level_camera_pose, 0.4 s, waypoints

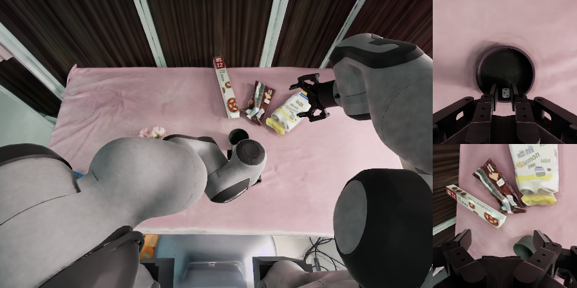R 246 655 441, -55 77 34, 33 57 -76, 85. L 62 828 201, -1 100 0, 100 1 6, 19. Camera 857, -3 91 40, 100 3 0
R561664360445577534533557424085 L515707300499600500600501506019

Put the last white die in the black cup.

L516708301500600500600500506019
